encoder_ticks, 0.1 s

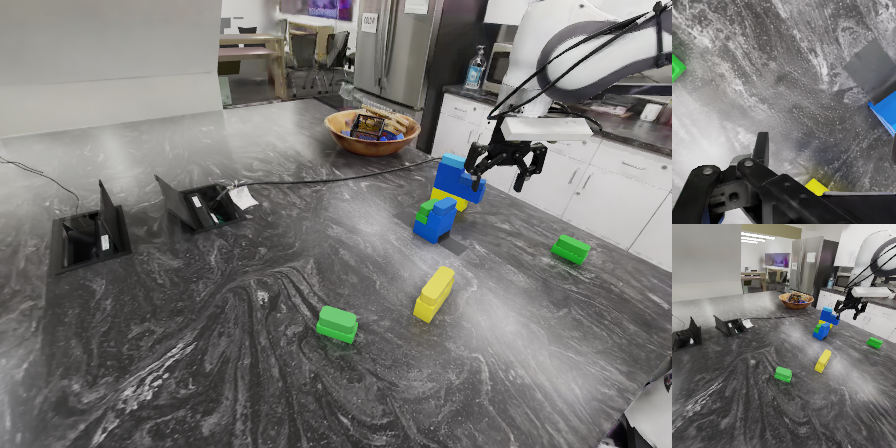R joints -9 -18 -8 -134 -4 114 42, 422 -137 133, -5 -1 -100, 85 53 -4, 87. Camera 382 576 464, 43 -69 -57, -83 -55 4
1950,1846,1955,528,2001,3350,2531,87

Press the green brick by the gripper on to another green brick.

1917,1765,1953,430,1981,3383,2600,88
